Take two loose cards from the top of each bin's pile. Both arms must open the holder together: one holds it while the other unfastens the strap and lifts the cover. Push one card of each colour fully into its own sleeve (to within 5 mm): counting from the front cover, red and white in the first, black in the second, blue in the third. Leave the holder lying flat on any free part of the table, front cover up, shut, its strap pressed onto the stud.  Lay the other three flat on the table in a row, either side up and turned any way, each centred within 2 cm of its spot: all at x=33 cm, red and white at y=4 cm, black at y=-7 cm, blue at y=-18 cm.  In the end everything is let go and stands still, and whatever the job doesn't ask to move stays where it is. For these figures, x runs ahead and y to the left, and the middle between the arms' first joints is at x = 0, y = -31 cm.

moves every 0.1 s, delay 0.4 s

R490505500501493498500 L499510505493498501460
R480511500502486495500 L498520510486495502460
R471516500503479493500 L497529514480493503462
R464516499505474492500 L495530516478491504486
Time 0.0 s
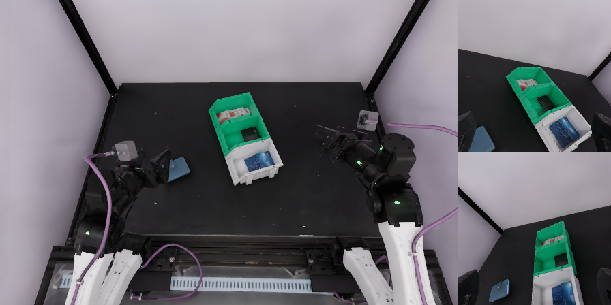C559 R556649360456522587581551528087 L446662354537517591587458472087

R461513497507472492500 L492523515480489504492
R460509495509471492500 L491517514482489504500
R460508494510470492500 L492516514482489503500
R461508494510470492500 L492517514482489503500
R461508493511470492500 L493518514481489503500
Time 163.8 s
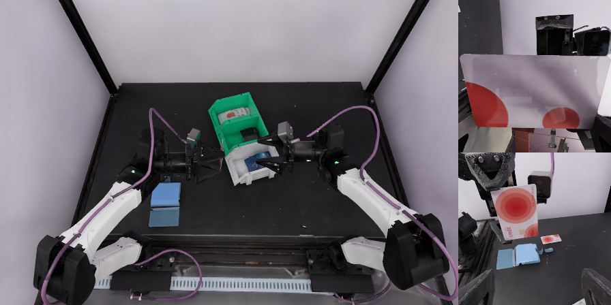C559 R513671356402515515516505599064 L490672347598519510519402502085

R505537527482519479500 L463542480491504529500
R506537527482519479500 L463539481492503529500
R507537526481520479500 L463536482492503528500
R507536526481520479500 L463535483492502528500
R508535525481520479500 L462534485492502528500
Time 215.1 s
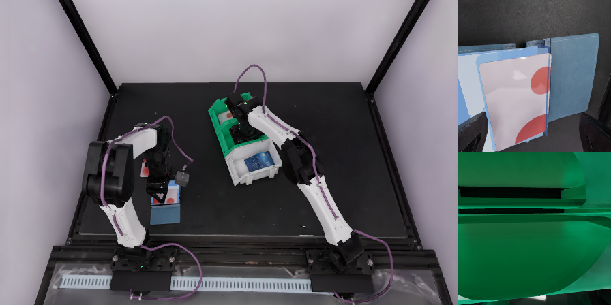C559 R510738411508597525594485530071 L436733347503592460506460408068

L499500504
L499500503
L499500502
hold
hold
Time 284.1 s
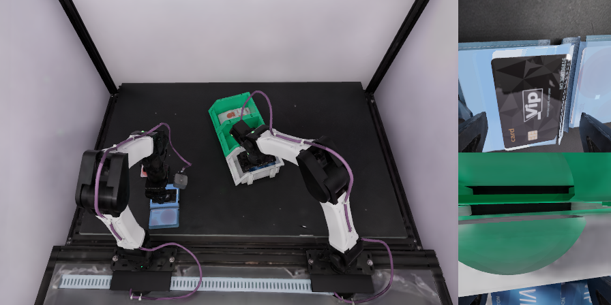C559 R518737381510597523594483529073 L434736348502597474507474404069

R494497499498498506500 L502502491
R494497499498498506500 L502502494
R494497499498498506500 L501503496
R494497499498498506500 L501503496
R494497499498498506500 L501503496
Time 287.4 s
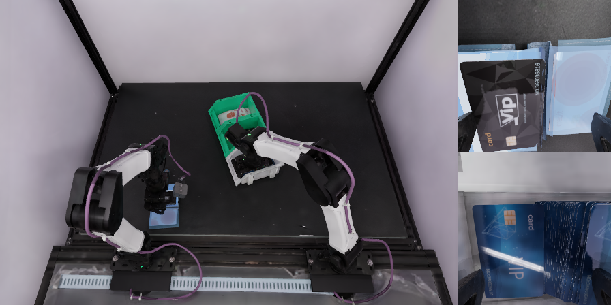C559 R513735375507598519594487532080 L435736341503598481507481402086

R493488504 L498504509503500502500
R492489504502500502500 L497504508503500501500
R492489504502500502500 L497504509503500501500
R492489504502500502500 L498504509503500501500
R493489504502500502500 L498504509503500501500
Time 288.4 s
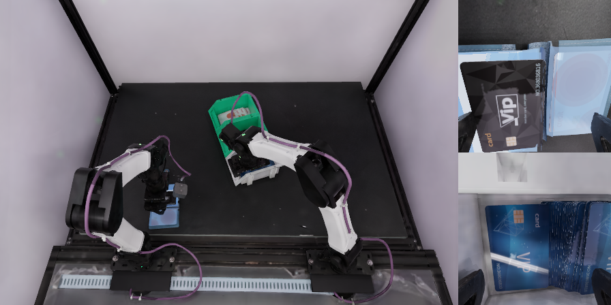C559 R510732375510597522593483531080 L435736341503598482507482402086

L498504509503500501500
R497500503502500503476 L498504509503500501500
R494501507505499505476 L498504509503500501500
R491502510507499507485 L498502508503500501500
R490503511508498508500 L498499508503500501500
R491503511508498508500 L498497507503500501500
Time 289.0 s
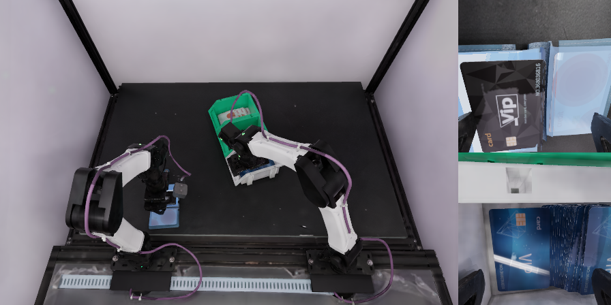C559 R510731375510597522594483531075 L435736341503598482507482402086

R490501512509497509500 L498495507503500501500
R492501510507498507500 L498495508503500501500
R494501508506498506500 L498496508503500501500
R495501507505498505500 L498496508503500501500
R496504505504498504500 L498496509503500501500
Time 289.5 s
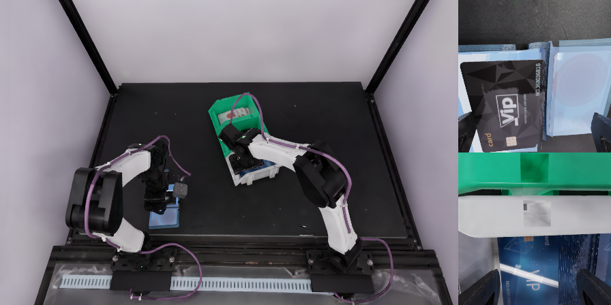C559 R507734378505596528594486530056 L435736341503598482507482402086

R497505504503498503500 L497497509503500501500
R498507503502498503500 L498497510503500501500
R499507502502498503500 L498497509503500501500
R499507501501498502500 L498497509503501501500
R500506501 L498497509503500501500
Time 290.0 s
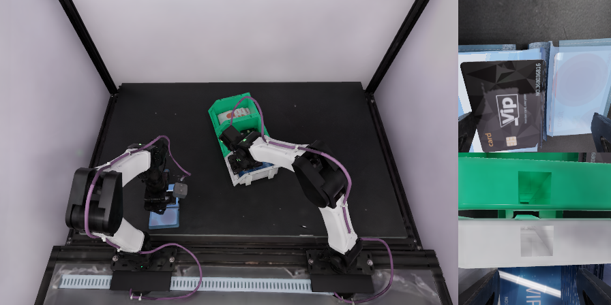C559 R506736380502595532595488530056 L435736341503598482507482402086

R500504501 L498497509503500501500
R500504501 L498497509503500501500
R500504501 L498497509503500501500
R500504501 L499497508503501501500
R501503500 L499498507
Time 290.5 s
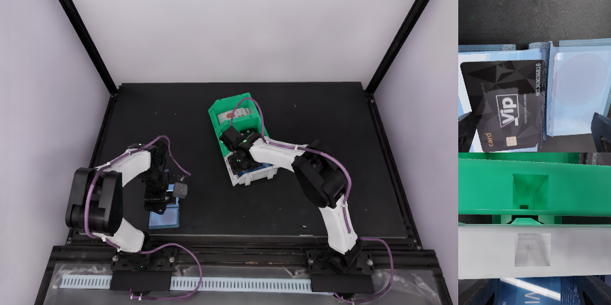C559 R506736380501595533595489530056 L435736341503598482507482402086

L499499503
hold
hold
hold
hold
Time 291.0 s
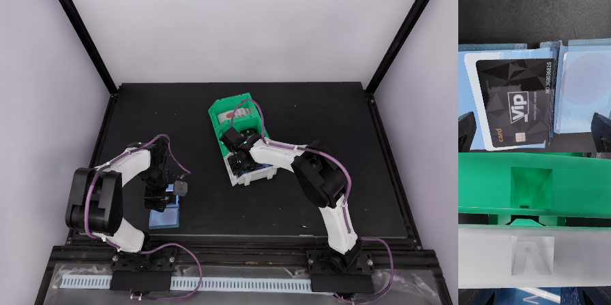C559 R505737380500594533594489532056 L435735344502599485507484401086

R500494500
R501489500
R501484500
R502480500
R505475500501500500514 L500501500
R509471502502500500514 L500503500
R512470502501501501525 L500504500
R514475501499501500516 L500505500
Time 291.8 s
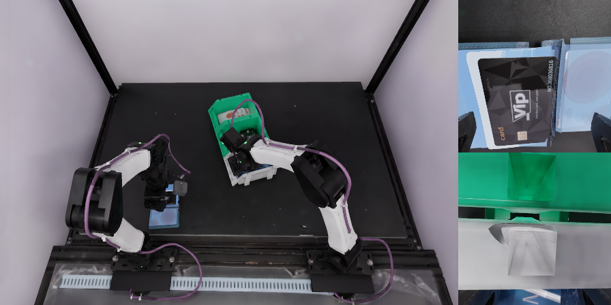C559 R506738380499595532594490532056 L435735344502599485506485401086

R516482499497502499510 L500505498
R513488498497501498500 L500505497
R511490496496502498500 L499505496
R510490496494502499500 L499506495
R510490496492503499500 L499507495
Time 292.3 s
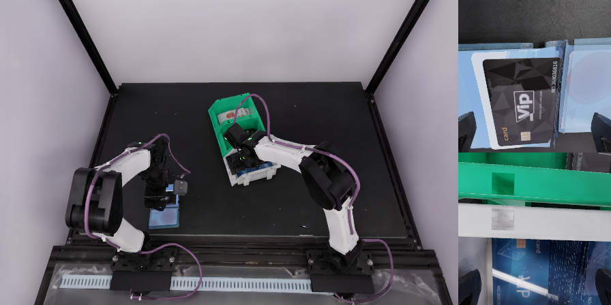C559 R508732380498595532594492532085 L435735345502599486506486401086

R511490497491504499500 L499507495
R508490498493503499500 L499506494
R507494497495502498500 L499505494
R505498497496501498500 L499505493
R504497499498501498500 L499505493
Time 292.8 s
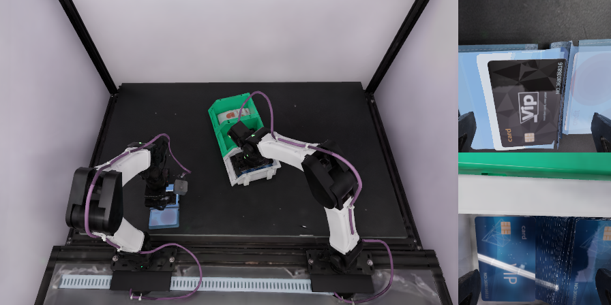C559 R511732378499597525595493531085 L435736345502599487506487401086

R503497500 L499504493
R504497501 L499502496
R503497501
R503498502
R502500501
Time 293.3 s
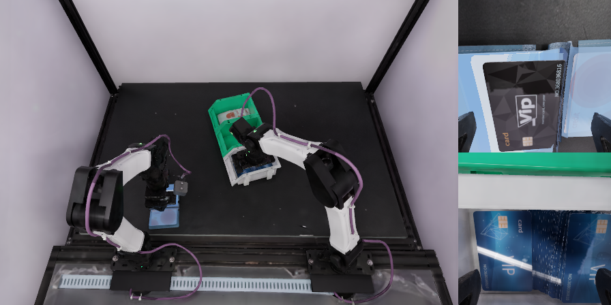C559 R512731377499598520595495530085 L435737345502599486506486401086

R502502500
R501502500
R500502500
R500502501
R501502501
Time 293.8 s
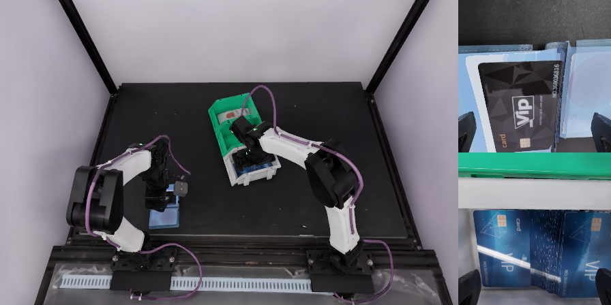C559 R513729377500598520595494530085 L435737344502599485506485401086

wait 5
R501504503500501500500
R501508505500502500500
R501509505
R499509506
R498506507502502501500 L500500499
R497505507 L500499499
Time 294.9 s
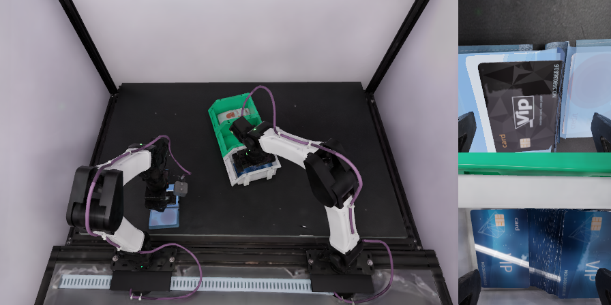C559 R513730377500598519595494529085 L435737344502599486506485401086

R497505506 L500499499499499500490
R498505505 L500499499499499500490
R498505504 L500499498499499500493
R498505503
R499505502
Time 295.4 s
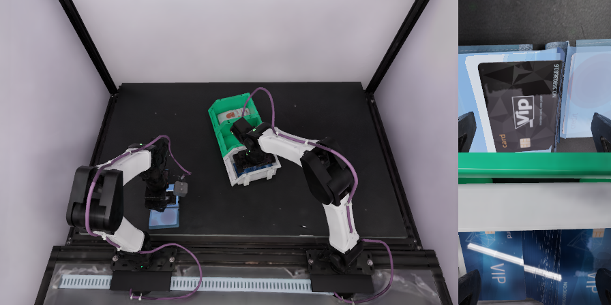C559 R514734378502598518596493527085 L435737344502599486506485401085

R500505501
R500504500
R501504500
R501504499
R501504499
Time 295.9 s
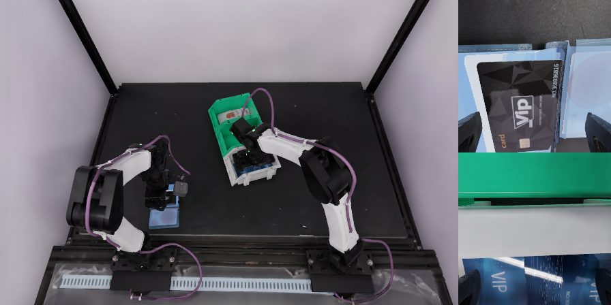C559 R513735379501598519596494527085 L435737344502599485506485401077

R502504498
R502503498
R501502498
hold
hold
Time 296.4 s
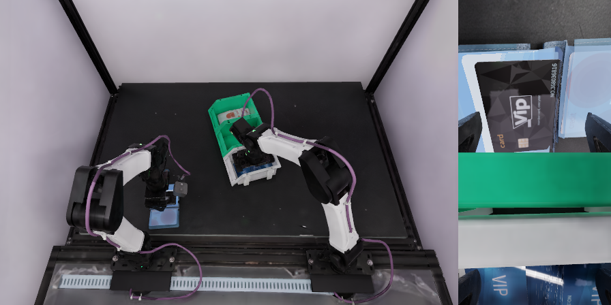C559 R513735380500598520596494527085 L435737344502599485506485401077

hold
L501500502
L501500502
L501500503
L501500503
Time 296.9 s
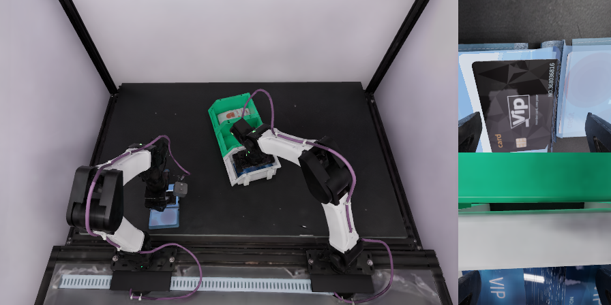C559 R513736380501598520596494527085 L435737343502599484506484401077

L501500503
L501500503
R500500499499500500489 L501500503501501500494
R500500499499500500489 L501500503501501500494
R500500499499500500493 L501500503
R498500498 L501499503
R498500498 L501499503
R498500498 L501499503
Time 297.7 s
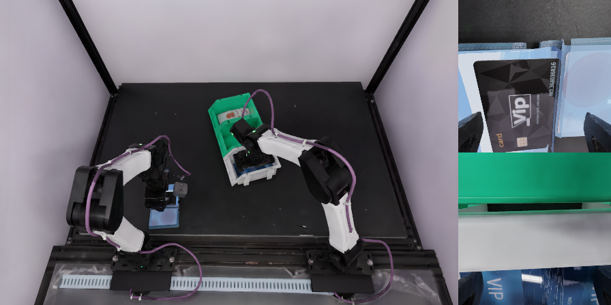C559 R514736380502598521596493526078 L435737343502599484507484402074

R499500498499499501489 L500499503501500500493
R499500499499500501489 L500499503501500500493
R498499499499499501482 L500499503501500500490
R497499499499499501488 L501499502501500500493
R496499499499499502481 L500500502501500500491
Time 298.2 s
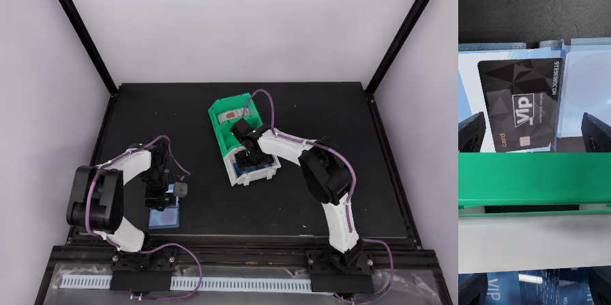C559 R514736380502598521596492526073 L435737343502599484507484402071

R494499498499499502488 L500500501501500500494
R494499498499499502493
R493499498499499503500
R493499498499499503500
R493499498
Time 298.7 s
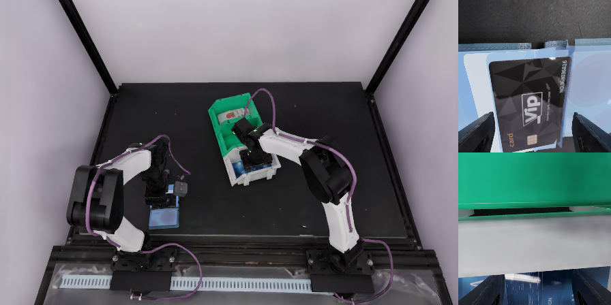C559 R516736381504598520596491525046 L435737344502599484507484402056

R493499498
R493499498
R493499498
R493499498
R493499498
R493499498
R495499498
R496498499 L500499499
R496498499 L500498499500500500492
R496497499 L500496499500500500492
R495497498499498503500 L499495499500500500491
R495497498499498503500 L499493498499500500495
R495497498499498502490 L499492498499500500493
R495497498499499502490 L500491497498500501495
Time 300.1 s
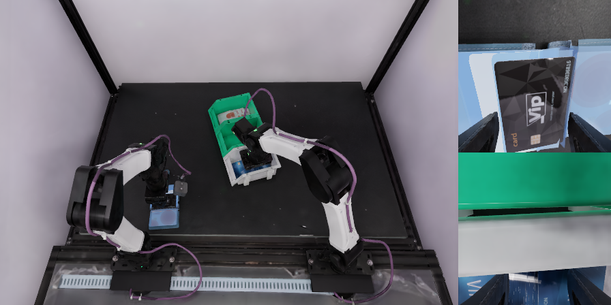C559 R516736381504598520596491525043 L435737344502599485507485401049

R493497498499498503485 L500490497498500501493
R491497497500498503491 L500490497498500500495
R491497497500498503495 L499491498
R491498497500498503500 L499493497
R491498497500498503500 L500494498
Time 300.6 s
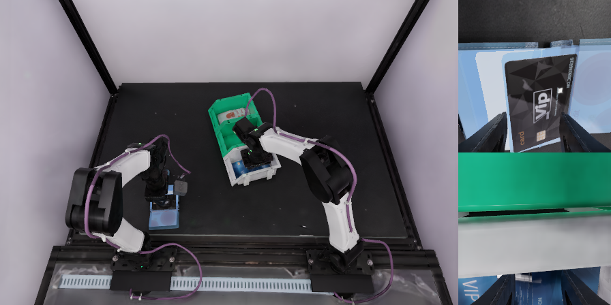C559 R517735381504598520597491524032 L435736345502599486507486401038

R491498498500498503500 L500495499
R491498497500498503500 L500495499
R491498498500498503500 L500496499
R491498497500498503500 L500497499
R491497497500498503500
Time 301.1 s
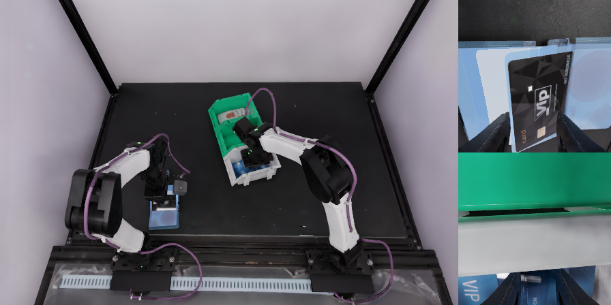C559 R517735381504598520597491524025 L435735344502599486507486401034

R491497497500498503500
R491498498500498503500
R491498498500498503500
R491498497500498503500
R495497498500498503500 L500499502496500500535
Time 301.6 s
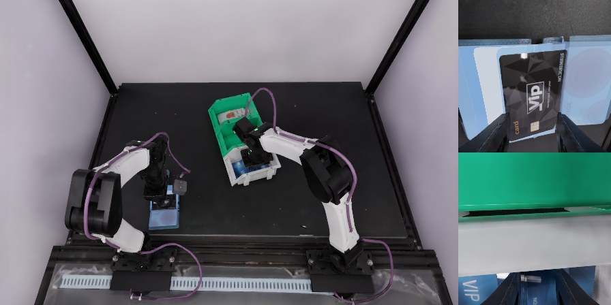C559 R517735381504598520597491524025 L435733344502599484507484401034

R498497500500498503500 L501499502491500500535
R498493499500498503500 L500498502487500499522
R498490499500498503500 L500502497482500499500
R492490497500498503539 L499502492480500499500
R488490496499498504539 L499501491480500498500
R486490497500498504524 L499503490484500498500
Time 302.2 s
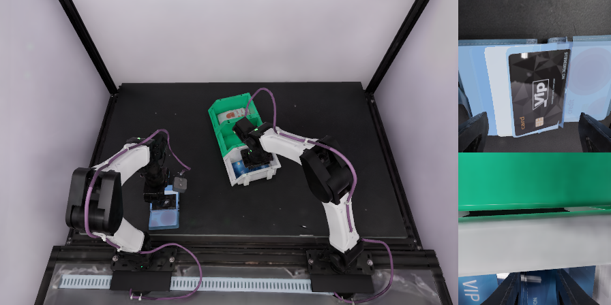C559 R517735381504598520597491524025 L435732346502599483507483402068

R485489500502498503500 L499505489489500498500
R485489502503499503500 L499505488492500498500
R484489502503499503500 L499506490494500498500
R484490503503499503500 L499507490494500498500
R485490503503500503500 L499509490494500499500
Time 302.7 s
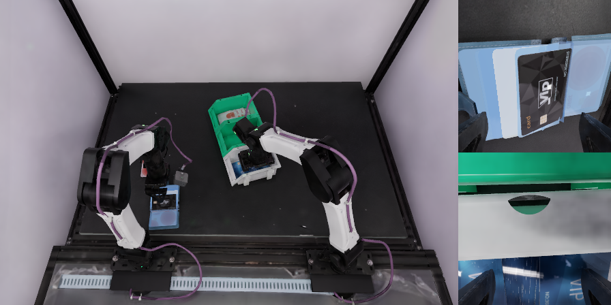C559 R516736379502599516597494525063 L435732347501594467507467406068

R487491504503500502500 L499510490494500499500
R490492505504500501500 L499512490494500499500
R492492506504500501500 L499512490495500499500
R493492506504500501500 L499511491495500499500
R493492506504499501500 L499510491495500499500
